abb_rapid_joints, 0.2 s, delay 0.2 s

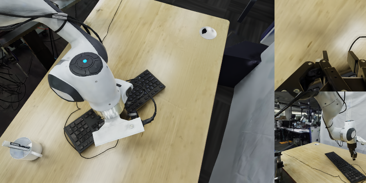R joints -21 76 23 -68 -40 153 -132, 776 -55 66, 26 -2 -97, -53 -83 -13, 40. Camera 911 -143 705, -29 34 -90, 75 66 1
MoveAbsJ [-20.9,75.6,22.6,-68.0,-39.7,153.4,-131.6], vmax, fine, tool0;
g_MoveTo 40.1;

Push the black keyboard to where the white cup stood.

MoveAbsJ [-12.8,83.9,28.2,-52.9,-38.9,138.2,-153.0], vmax, fine, tool0;
